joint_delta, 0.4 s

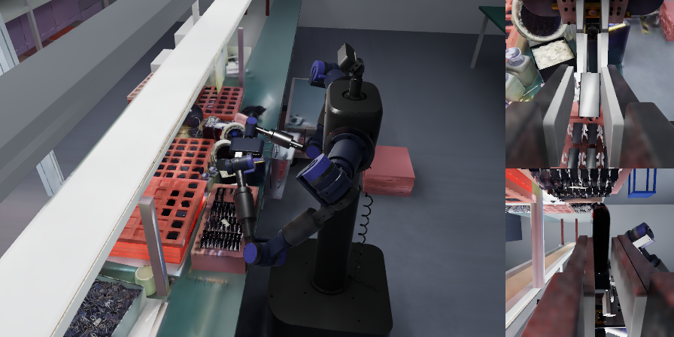R joints 106 -94 -60 -90 68 107 98, 393 -132 115, 0 96 -26, -100 0 0, 10. L joints 50 84 -45 -99 -53 63 18, 395 -84 162, 1 -85 -53, -100 0 -2, 15. Camera 108 1551 1277, 12 -82 -56, -99 -14 0

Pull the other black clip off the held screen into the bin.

R495509489501513487505490 L485504495479515523470485
